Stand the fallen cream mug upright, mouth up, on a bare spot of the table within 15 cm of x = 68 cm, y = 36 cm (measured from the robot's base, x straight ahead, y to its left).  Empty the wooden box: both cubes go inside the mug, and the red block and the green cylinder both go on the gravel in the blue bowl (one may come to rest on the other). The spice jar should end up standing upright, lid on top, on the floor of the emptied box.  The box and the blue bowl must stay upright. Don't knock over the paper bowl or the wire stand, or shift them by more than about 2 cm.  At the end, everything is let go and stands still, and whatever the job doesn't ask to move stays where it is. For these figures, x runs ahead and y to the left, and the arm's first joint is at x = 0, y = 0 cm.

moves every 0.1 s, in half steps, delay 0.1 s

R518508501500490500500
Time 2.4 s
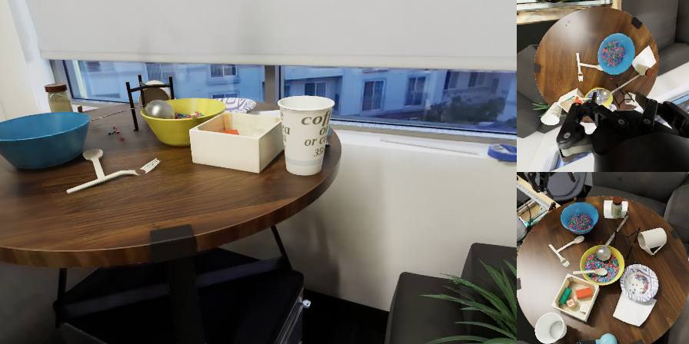C525 R421490397506597523436486576088e360430276

R538518502500482498500
R564530503500470498460
R584540506500462496460
R576538507500464496460
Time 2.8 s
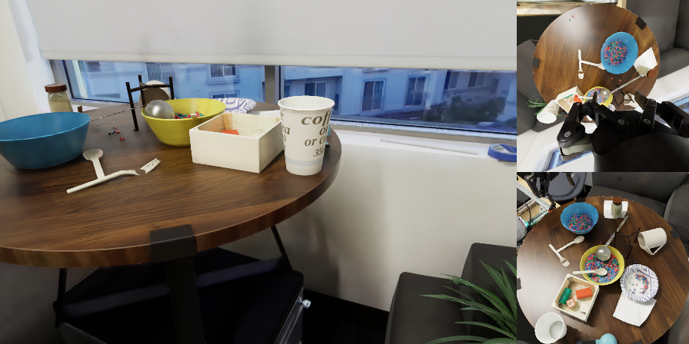C525 R427492397504597524429486569075e363429278

R576540509498462494468
R579540510500458494478
R569532511500462494487
R575532513500462494500
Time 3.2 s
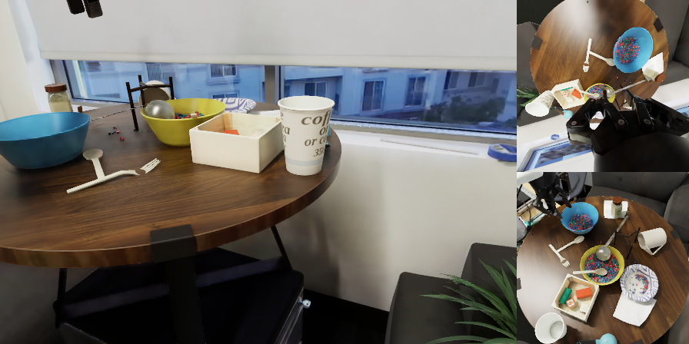C525 R439499396500597524416487553043e370425283

R581532514500458492500
R571526515500462494500
R577530515500460494500
R585532514500458494500
